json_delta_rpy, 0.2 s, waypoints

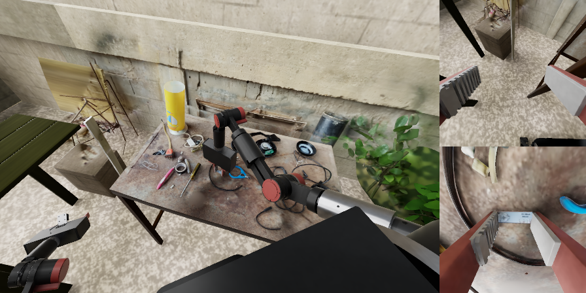R 540 -196 10, -2 -2 -100, -84 -55 3, 34. L 556 408 -46, 75 3 -66, 2 -100 -1, 70. Base. Head -20 48. Camera 107 -20 684, 63 -25 -74, -35 -93 2

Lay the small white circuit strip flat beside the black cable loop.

{"right": {"grip": 0.68}, "left": {"position": {"x": 0.0, "y": 0.2, "z": -0.2}}, "head": {"pan": 0.1, "tilt": -0.1}}
